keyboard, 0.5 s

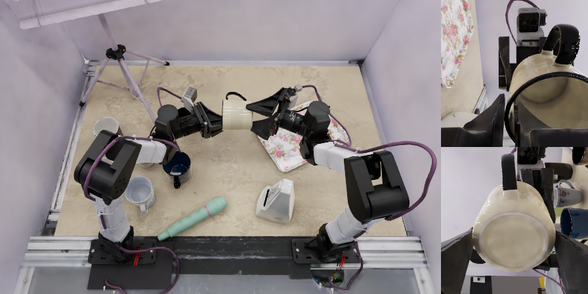R 90 741 499, -89 1 45, 0 100 -2, 86. L 29 783 504, 91 3 40, 2 -100 2, 7. Camera 966, 0 88 47, 100 0 0

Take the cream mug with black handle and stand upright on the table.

R> d19 f9 s2 l3 L> a34 r7 s3 j5 x7
